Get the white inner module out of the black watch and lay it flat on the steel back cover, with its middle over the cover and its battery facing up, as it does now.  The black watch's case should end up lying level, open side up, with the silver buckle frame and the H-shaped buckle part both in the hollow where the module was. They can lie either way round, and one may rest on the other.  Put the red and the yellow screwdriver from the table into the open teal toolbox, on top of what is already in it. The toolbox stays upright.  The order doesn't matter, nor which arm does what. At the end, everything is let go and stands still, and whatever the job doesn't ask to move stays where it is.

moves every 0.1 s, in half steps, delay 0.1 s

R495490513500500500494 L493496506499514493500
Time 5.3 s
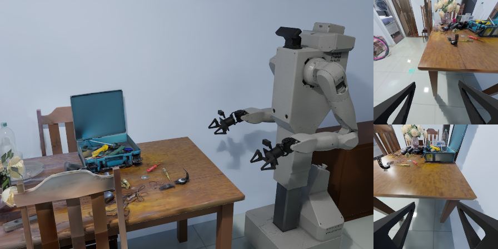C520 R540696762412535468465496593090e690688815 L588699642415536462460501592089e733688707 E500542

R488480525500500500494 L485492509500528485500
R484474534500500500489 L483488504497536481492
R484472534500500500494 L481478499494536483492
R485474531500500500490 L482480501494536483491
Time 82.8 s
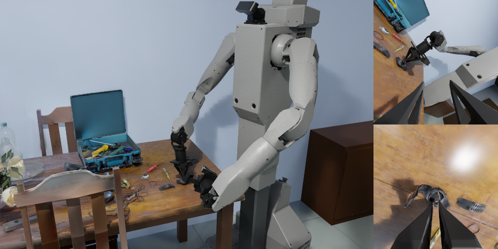C520 R496715639513598488429500429013e518645749 L515677590485488598546412496052e603614556 E477560

R505512497
R500514500
R498512501
R500506500
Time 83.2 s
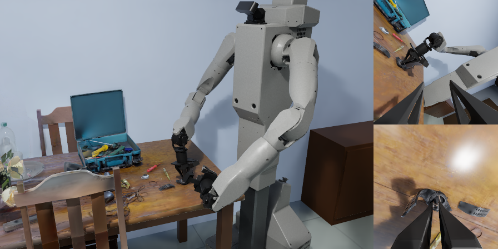C520 R496717639513598488429501430013e518646748 L515677590485488598546412496052e603614556 E477560

hold
hold
hold
hold
hold
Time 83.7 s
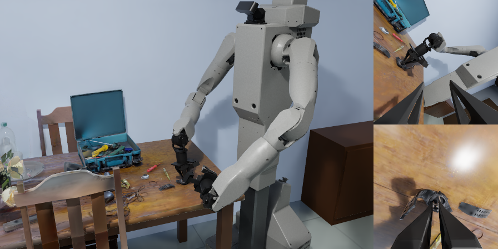C520 R496717639513598488429500430013e519646748 L515677590485488598546412496052e603614556 E477560

hold
hold
R500498500500500500514
R502498500500500500507
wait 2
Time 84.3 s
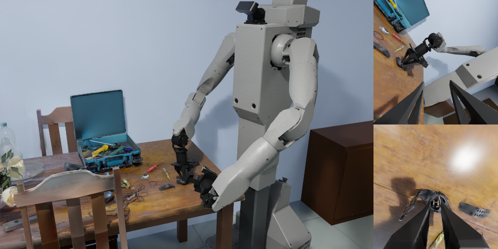C520 R496717639513598488429500430020e519646748 L515677590485488598546412496052e603614556 E477560

hold
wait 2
R495468505
R489436512500504500500
R470438528498514500500
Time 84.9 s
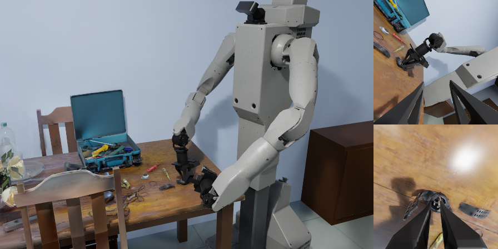C520 R498713639514598488429501429019e518645750 L515677590485488598546412496052e603614556 E477560

R443460548498524501500
R439482561502528500500
R453494565503526497507
R456496559501526496507
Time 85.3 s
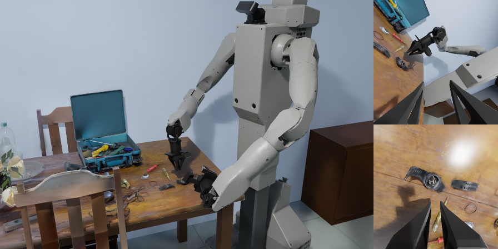C520 R486707648511598485418500443021e517642757 L515677590485488598546412496052e603614556 E477560

R451496556498528500500
R454500552498526500513
R460508552500522498513
R469508544500518498508e523502516
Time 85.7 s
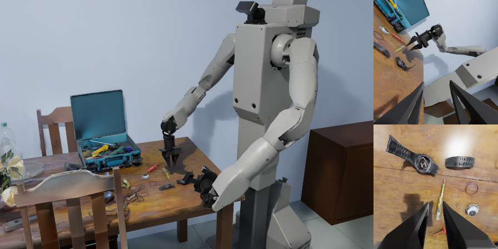C520 R477706657508598481409499458037e520641763 L515677590485488598546412496052e603614556 E477560

R473508534500514498500e522506510
R483506527500512498500
R499514514500506498500
R499514506
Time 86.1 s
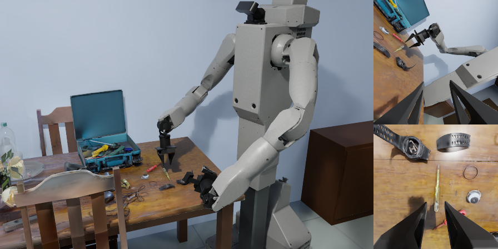C520 R472708663507598481406500465038e522641766 L515677590485488598546412496052e603614556 E477560

R497514503
R495512503500502498500
R495512503e515510489
R495512503e517510490
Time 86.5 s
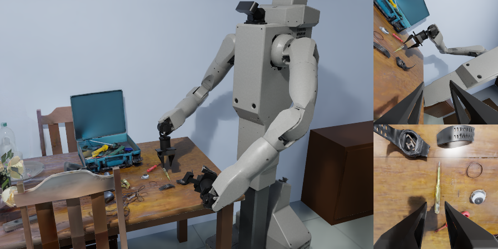C520 R471711663507598481406500466038e524642765 L515677590485488598546412496052e603614556 E477560

R500510500498502500500
R504506501
hold
hold
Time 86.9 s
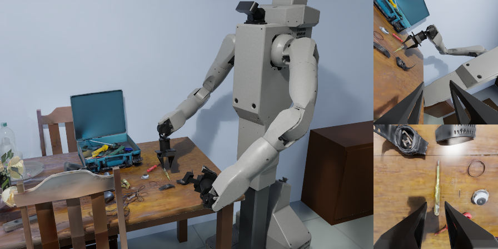C520 R472713664507598481406500467038e526644764 L515677590485488598546412496052e603614556 E477560

R498496500
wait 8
R497510497500502500500
R495520495500504500500
R498524493
R502516492500502498500
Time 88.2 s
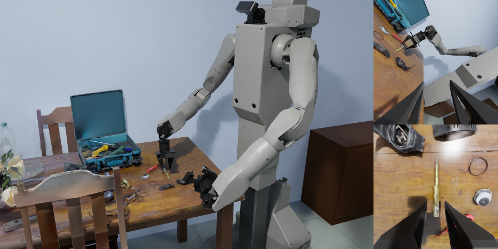C520 R471717664507598481405500469038e527645763 L515677590485488598546412496052e603614556 E477560

R500510494
R499510496
R501512496
R502514499e513508489
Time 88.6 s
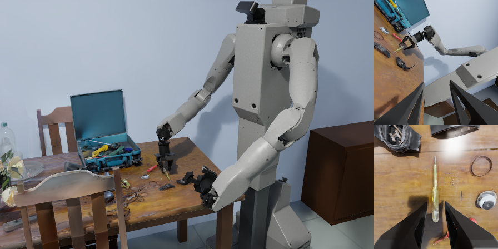C520 R470719663507598481405501470038e528646761 L515677590485488598546412496052e603614556 E477560

R502514499e514508487
R503508497
R506504500
R503500503502500500463
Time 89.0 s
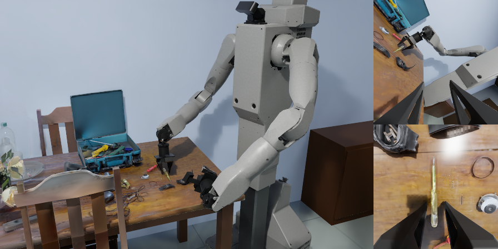C520 R470721662507598480405500470038e529647759 L515677590485488598546412496052e603614556 E477560

R503500503502500500463
R504500501500500500477
R504500501500500500489
R504500501500500500489
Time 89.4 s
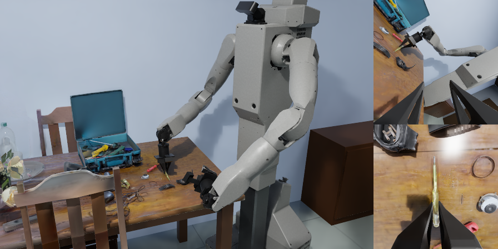C520 R470721663506598480405500470012e529647760 L515677590485488598546412496052e603614556 E477560

R502500500500500500489
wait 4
R490462506
R479424509
R452398517502498500490
R417392527
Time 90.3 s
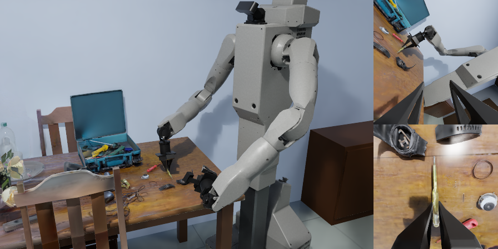C520 R471713664510598481405503468012e526644762 L515677590485488598546412496052e603614556 E477560

R393402533502498507490
R390416536502498507490
R405434532503496505490
R420448532
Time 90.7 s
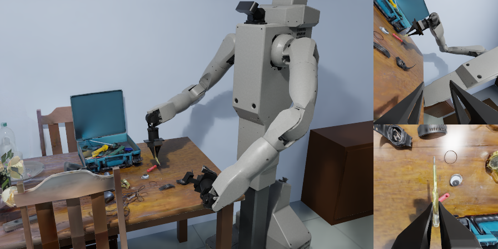C520 R452697670507598483406501467012e515638765 L515677590485488598546412496052e603614556 E477560

R427452529503498503490
R450466518
R449468524
R444468534501498502490
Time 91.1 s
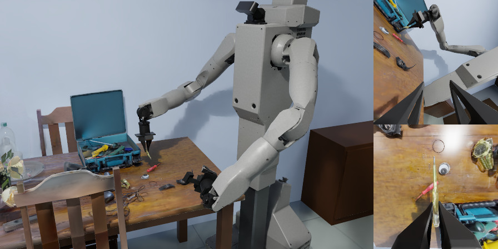C520 R442692675506599485406500466012e509633765 L515677590485488598546412496052e603614556 E477560

R437466544
R448470534e467462517
R450470537501498502490e468460521
R447476549
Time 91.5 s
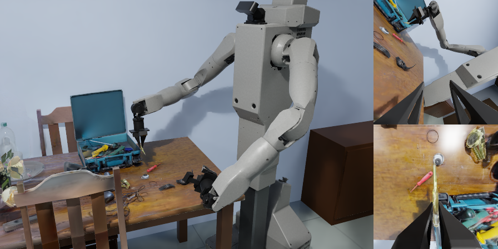C520 R434689681507599486407501464012e505629768 L515677590485488598546412496052e603614556 E477560

R439478561503498503490
R458482545
R462484544501498502490
R462488552
